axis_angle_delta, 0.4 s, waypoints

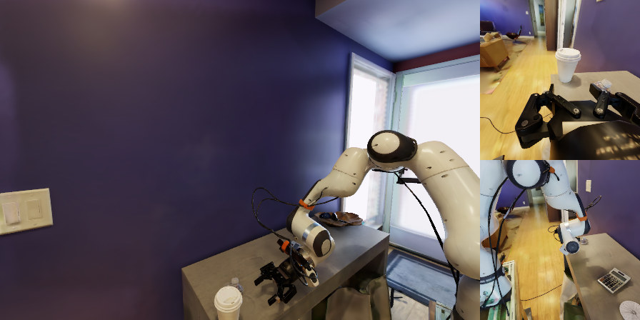R 523 247 76, 33 88 -35, 94 -33 5, 88. Camera 135 740 636, 70 -71 -13, -71 -70 -1

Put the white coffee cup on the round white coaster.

position: 0.1 1.6 1.0; rotation: 0.72 0.52 -0.46 4.4
